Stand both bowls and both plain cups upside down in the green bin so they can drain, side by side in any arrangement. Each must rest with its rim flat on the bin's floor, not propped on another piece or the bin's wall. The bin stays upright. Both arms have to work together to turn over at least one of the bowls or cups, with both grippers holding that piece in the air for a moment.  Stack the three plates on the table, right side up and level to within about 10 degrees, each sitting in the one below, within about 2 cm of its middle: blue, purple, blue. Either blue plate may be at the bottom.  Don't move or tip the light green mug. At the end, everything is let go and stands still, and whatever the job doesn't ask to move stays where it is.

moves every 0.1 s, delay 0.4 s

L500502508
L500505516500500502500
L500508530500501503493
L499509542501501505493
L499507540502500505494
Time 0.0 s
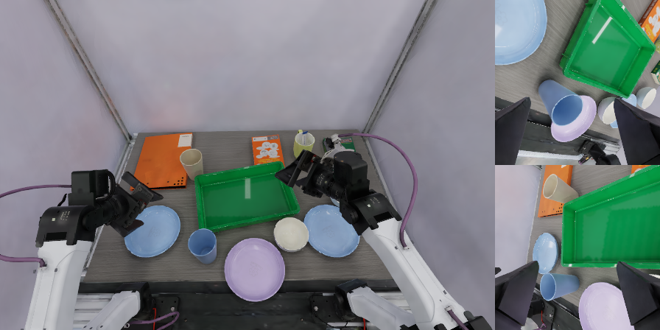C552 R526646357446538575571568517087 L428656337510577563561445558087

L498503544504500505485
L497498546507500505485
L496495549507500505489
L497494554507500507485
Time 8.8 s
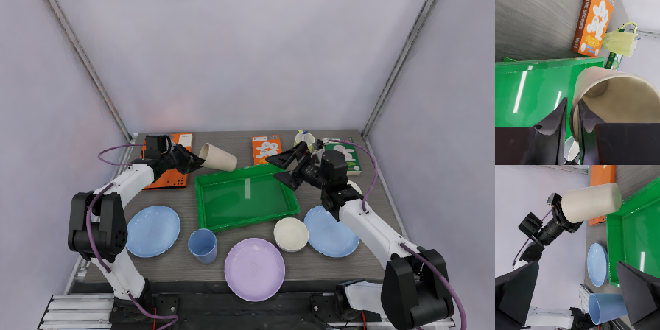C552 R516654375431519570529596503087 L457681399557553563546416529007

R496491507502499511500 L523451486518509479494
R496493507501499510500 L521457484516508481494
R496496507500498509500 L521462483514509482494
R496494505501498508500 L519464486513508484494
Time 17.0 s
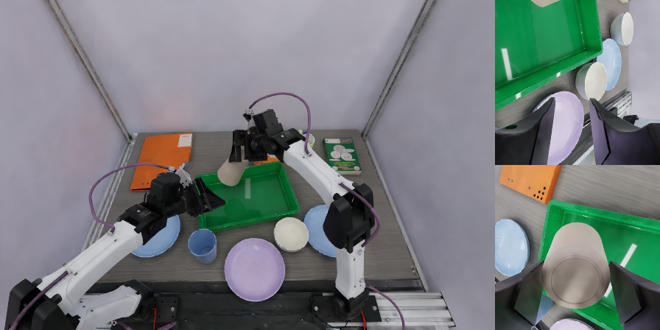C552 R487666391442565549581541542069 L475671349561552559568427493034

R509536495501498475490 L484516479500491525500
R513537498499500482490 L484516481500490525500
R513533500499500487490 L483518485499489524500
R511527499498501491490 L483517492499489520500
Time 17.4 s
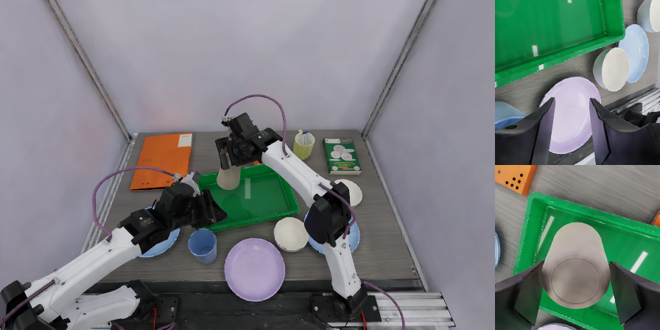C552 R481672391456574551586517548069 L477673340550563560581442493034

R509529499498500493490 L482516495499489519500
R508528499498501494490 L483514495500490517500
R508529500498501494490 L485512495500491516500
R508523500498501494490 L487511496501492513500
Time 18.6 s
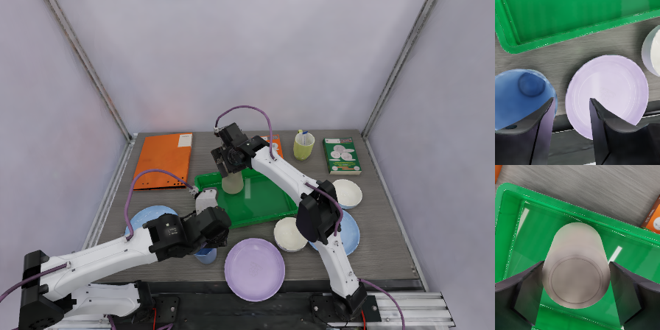C552 R481683393466578553586503551069 L476679328519577562598480495034

R508519495497501495490 L488504504502494506500
R509518494496501495490 L489504503502495505500
R509516494497501495490 L490504504502495505500
R508514495497501495490 L491504503502496504500
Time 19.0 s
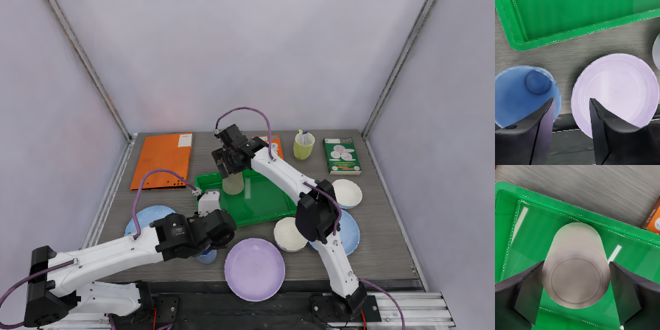C552 R481685393466578553586503551069 L475680327513578562599486496034

R507510496498501496490 L494503502501497503500
R504503498 L496502501
R502502498 L498502500
R502502498
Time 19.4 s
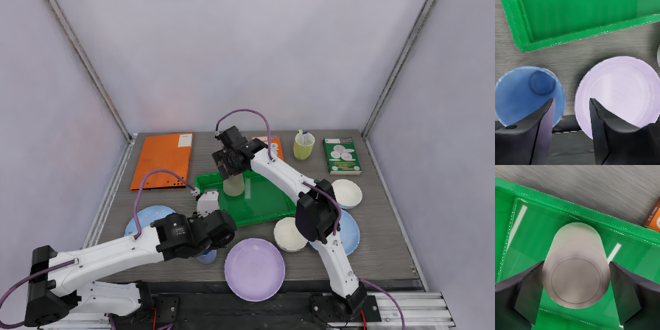C552 R482688393468579551586502551069 L474680328510577563599489498034

R501502498
R501501498
R500501498
hold
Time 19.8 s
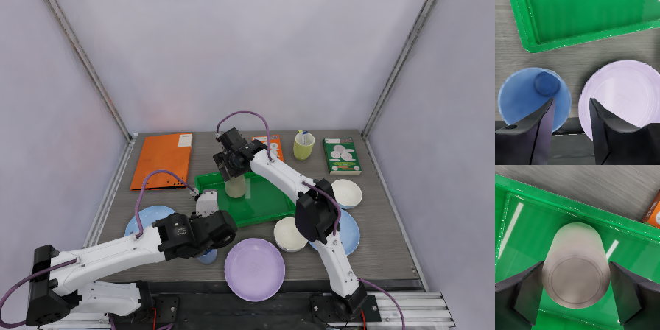C552 R483690393470580552587501550069 L472680328507577564600491501034

hold
hold
hold
R499502500 L500510498498500504500
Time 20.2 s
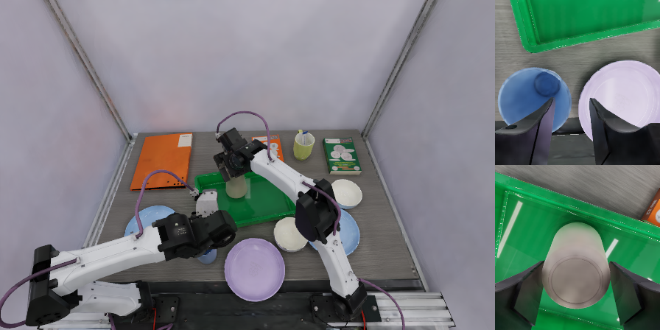C552 R483690392470581551587500550069 L472680328507577564600491501034

R499504500 L499519498497500507500
R499506500 L499528497495500511500
R498507501 L497533497494499512500
R497505503 L495530498495499511500
R496503504 L494527498495499510500
R495502505502500502490 L495516499497499506500
R496503503 L497509499499499503500
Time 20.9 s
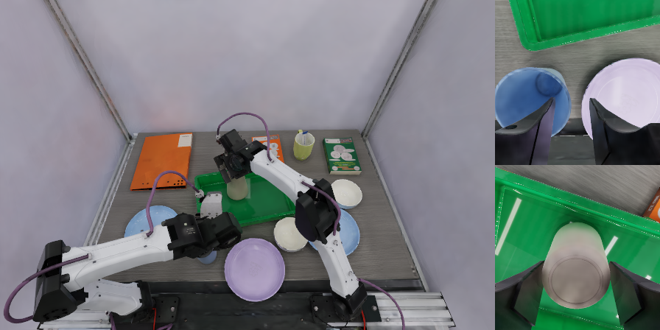C552 R484692391472582550587500550069 L473685328502579561600498500034

R497503502 L497504499
R497502502 L497502499
R498502502 L497502499
R498503502 L497502500
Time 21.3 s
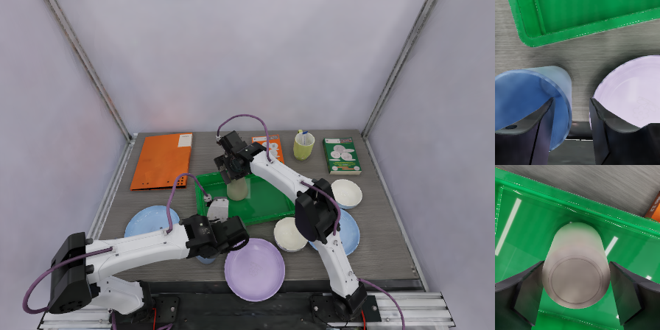C552 R483693392471582550587500550069 L472692328494581558600507500034

R498502501 L497502500
R498502501
R499502500500500500518 L500499500500499500466
R499502500500500500518 L500498501500500499466
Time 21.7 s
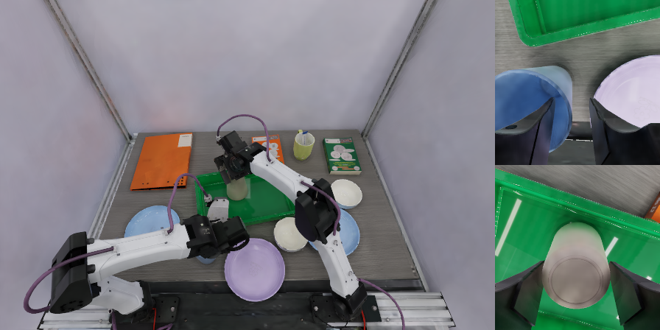C552 R483693392471581550587500550069 L472693328493581558600508501034

R499502499500500500517 L500498501500500499478
L500499501500500499494
L501499500500501500494
L501499500500501500494
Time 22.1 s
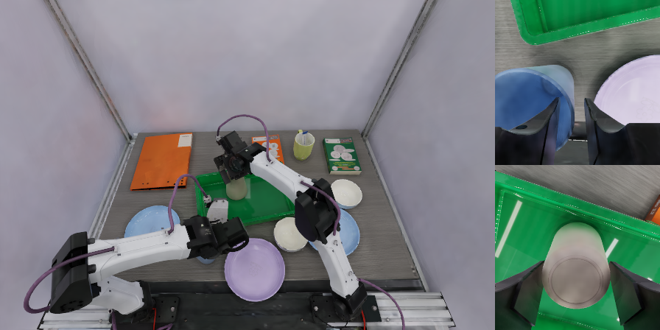C552 R483693392471581551587500550076 L471693327493582557600508501015

hold
R500494500 L501496499
R501489500 L501493498
R501479500 L501486497
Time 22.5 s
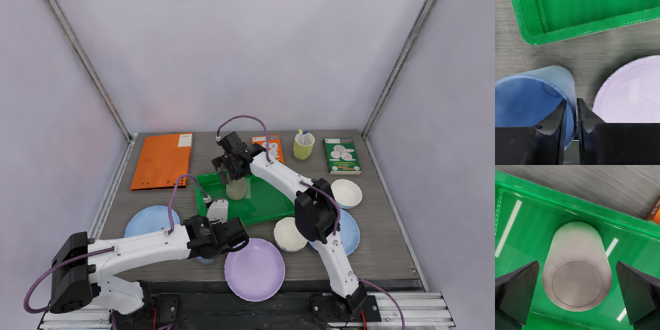C552 R483694392471581551587500550086 L471693327492581557600508501007

R501469500 L500480496
R500465501 L500473495500500497494
R501468499500500501500 L501469495500500495494
R503476496497502506500 L499460495500499490494
R504482495495503511500 L500453495500499486494
R503486495495503511500 L500463495499499488494
R505480496495505517500 L500461499498500485494
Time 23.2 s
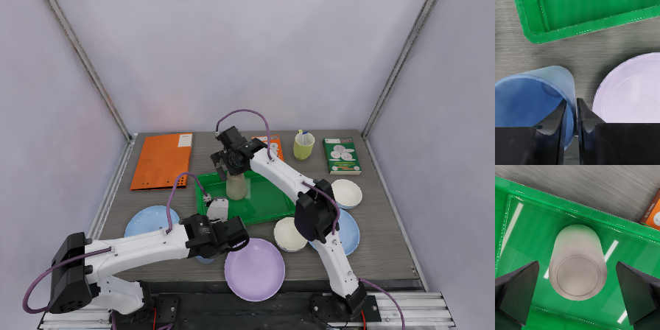C552 R482687393470580552587501550086 L471690327493581558600508501007

R503466497497506523500 L499462504497500483494
R500461498499505522500 L499469505497500485494
R499453500501506526500 L502464509499502482494
R498452502501506529500 L505464513499504479494
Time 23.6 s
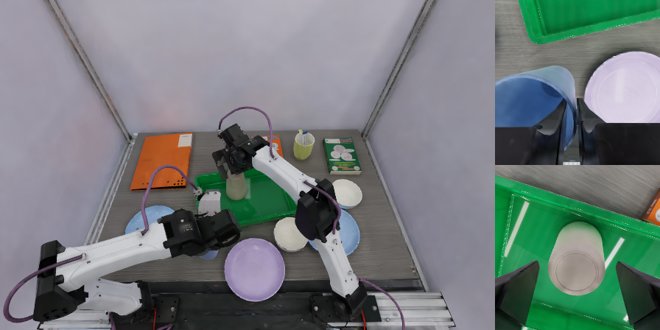C552 R484688393468581549588506548086 L472678326503580560600496500007

R502458498499506531500 L507463521499504476494
R504458500499507533500 L511459527501505472494
R505457502499507534500 L516460529502507470494
R504455502500507534500 L520462531503508469494
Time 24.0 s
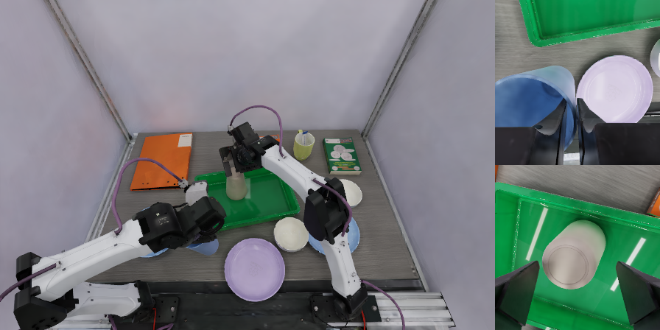C552 R486686393460578548589520541086 L469671328512580559598483504007

R504454502500507535500 L523464534504509468494
R506454500500506535500 L525466535505510468494
R508454499500506535500 L526470536506510468494
R510452499501506534500 L526475536506510469494
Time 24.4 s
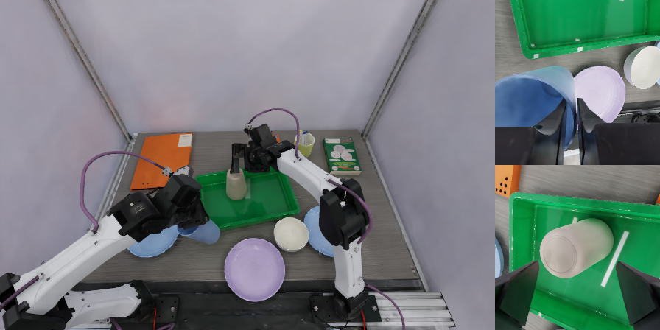C552 R491684392448570548585542530086 L466664336526577558592463509007

R510450497502505534500 L527479538505510469494
R510448496502505534500 L528479540505509468494
R510445492502505534500 L528477541506508467494
R510442490502505534500 L527475540506508467494
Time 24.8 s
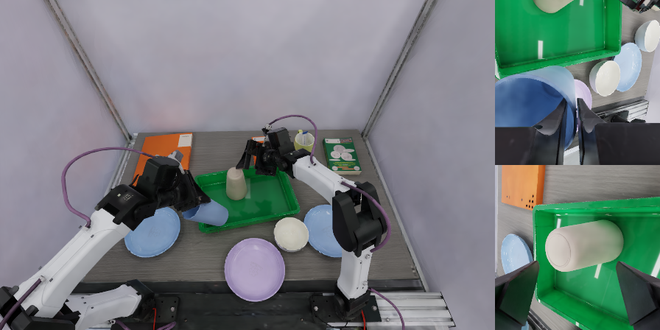C552 R496681393437558552574564518086 L468657347544567560580440509007

R510439486502505533500 L525470540507508467494
R510437483502505533500 L523468540508507466494
R511439482503504532500 L520465538508507467494
R511444482503504530500 L518465533508507470494
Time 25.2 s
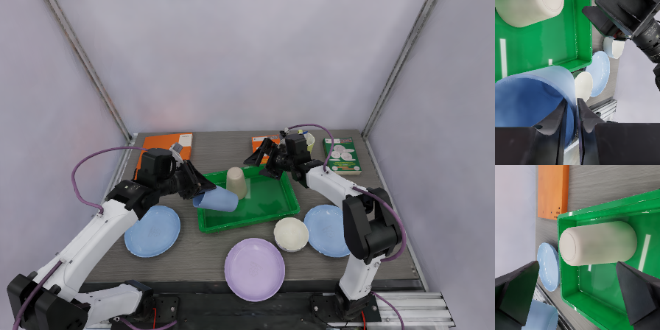C552 R502677392430543557557582508086 L471658359559555559563423508007

R509451485503503525500 L515465526508507474494
R508457488503502521500 L512466519508506478494
R507460489503501518500 L509468514508506481494
R508464490504501516500 L506473512507506484494
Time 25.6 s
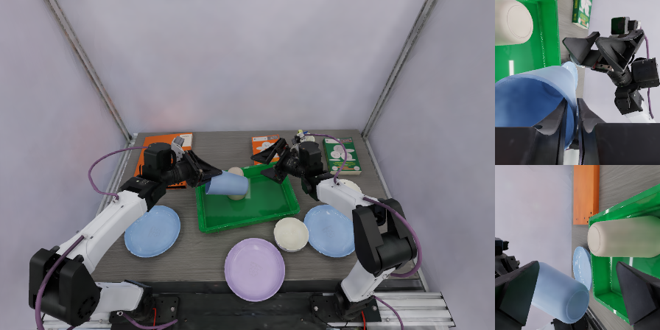C552 R506668388426526563533594501086 L476656371571538560542409508007

R508468490504500513500 L505478511506506486494
R506471491504499511500 L504482508505505488494
R506472491504499510500 L504481506505505489494
R506473491504499509500 L503481505505505490494
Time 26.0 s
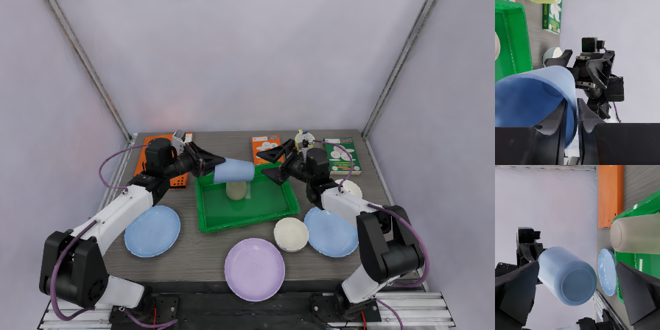C552 R508662386427514567517599498086 L478650378576523561525403505007

R506474490504500509500 L502482505505505490494
R506474491504500509500 L502484506505505491494
R505475492504499507500 L502485503505505493494
R504477493505499505500 L502486501505505495494
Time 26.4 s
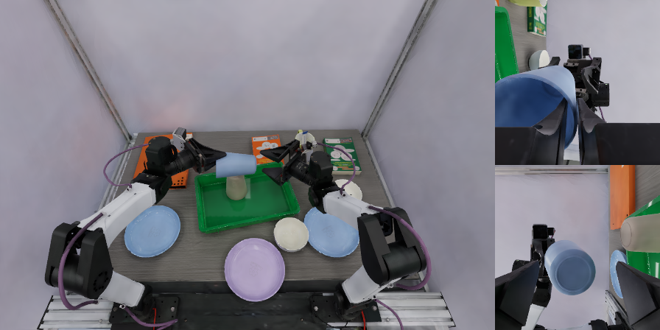C552 R510660385427508568508600496086 L479648382578515561516401504007

R503479494505499504500 L501487499505504496494
R502480494505498503500 L501487499505504497494
R502481493505498503500 L501488499505504497494
R502482493504498502500 L501489499505504497494
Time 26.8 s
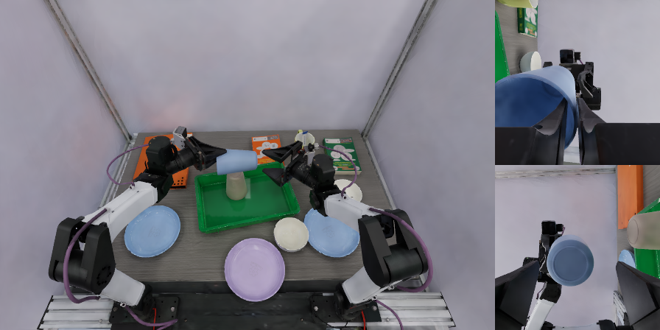C552 R511658384428505569503600495086 L479647384579511560511401504007

R502483494504499502500 L501489499505504498494
R500489495503499501500 L501492499504503498494
R499496498 L501493500502502499494
R499503500 L501494500
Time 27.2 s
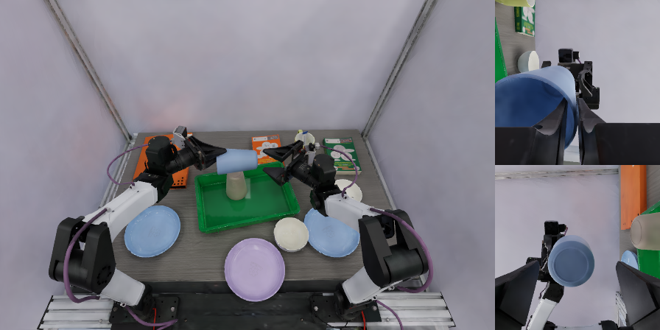C552 R512657384428503569501600497086 L479646383580509560509400503007

R499505501 L500496501
R499505501 L500497501
R499505502
R499504502
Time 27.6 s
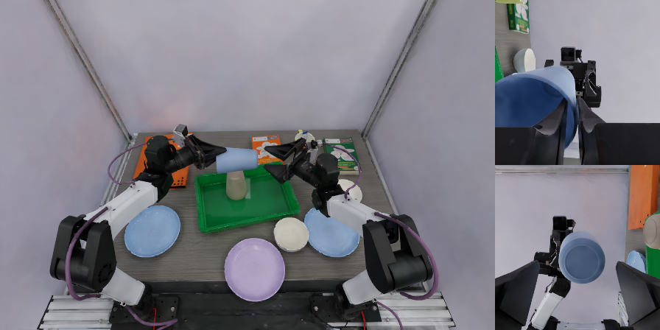C552 R512652383427499569499600501086 L480644383582506557508400500007

R500504501
R500504502
R500504501
R500504501
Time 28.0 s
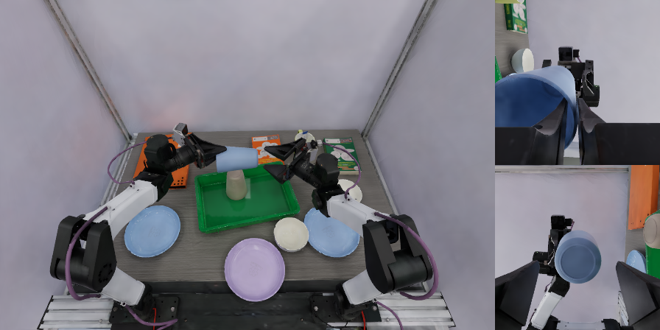C552 R512652383427499569499600501086 L480643383582505557507400499007

R500504501
R499504501
R500503501
R500502500
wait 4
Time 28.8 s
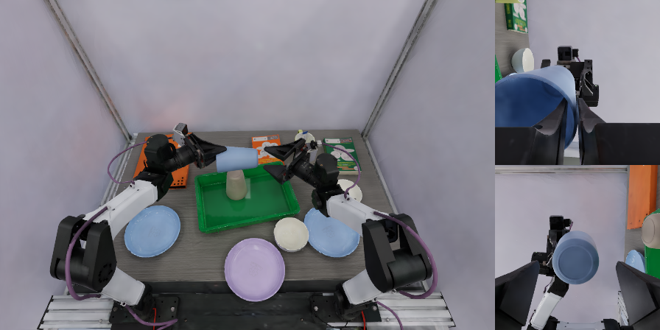C552 R512653383427500569500600500086 L480643383582506557507400500007

R490499500500497500500
R481498501500495500500
R470498501501492500500
R461493501502491501500
R463486501504491501500
R467483499505492501500
R471483495505492501500 L504499497
